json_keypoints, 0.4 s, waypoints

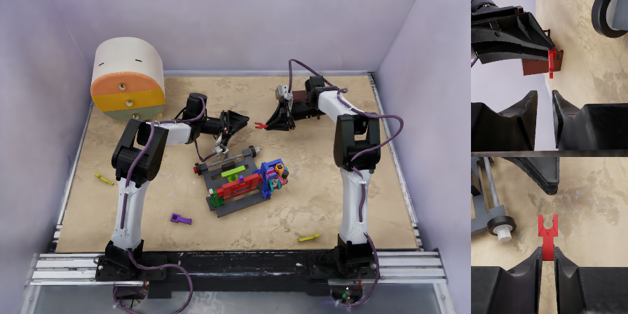R 463 -112 73, -2 95 -32, 100 1 -4, 13. L 460 -27 91, -1 -97 -23, -10 23 -97, 17. Camera -162 13 966, 49 -1 -87, -1 -100 0
{"right": {"points": [466.4, -226.2, 111.6, 446.9, -112.7, 74.0, 480.0, -112.3, 72.6]}, "left": {"points": [461.4, 89.7, 118.7, 457.8, -22.6, 72.6, 461.5, -31.4, 108.8]}}

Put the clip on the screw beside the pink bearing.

{"right": {"points": [376.7, -262.9, 218.0, 362.1, -162.7, 152.8, 382.1, -161.7, 152.9]}, "left": {"points": [393.3, 118.5, 157.1, 393.8, 5.6, 111.8, 417.9, 0.4, 141.9]}}
